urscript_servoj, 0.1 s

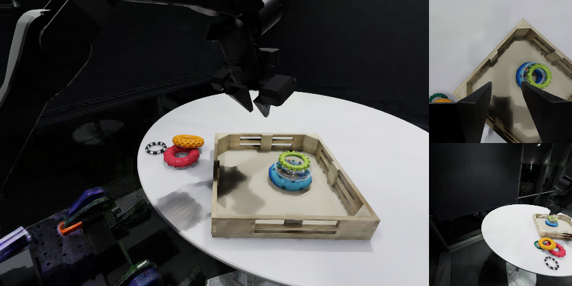R joints -2 131 127 -61 4 -1, 539 -29 154, 42 -8 -91, -5 -100 6, 41. Camera 132 -323 367, 58 62 -52, 73 -68 -1
servoj([-0.0349, 2.2814, 2.2084, -1.0651, 0.0616, -0.0126])
rq_move(132)

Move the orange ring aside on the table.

servoj([0.0577, 2.3043, 2.1921, -1.0993, 0.0953, -0.0155])
rq_move(134)
